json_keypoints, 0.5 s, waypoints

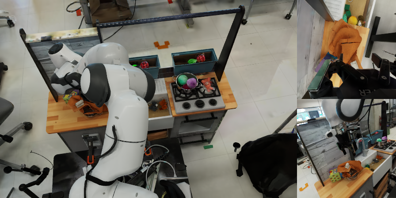R 611 156 197, -1 -17 -98, -97 -25 5, 80. Camera -139 -80 1271, 53 -6 -84, -12 -99 0
{"arm": {"points": [611.6, 176.5, 314.9, 659.0, 168.0, 194.2, 562.5, 143.5, 199.2]}}

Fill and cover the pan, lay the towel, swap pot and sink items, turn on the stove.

{"arm": {"points": [603.3, 92.6, 312.9, 650.8, 70.5, 193.9, 552.2, 88.6, 193.4]}}
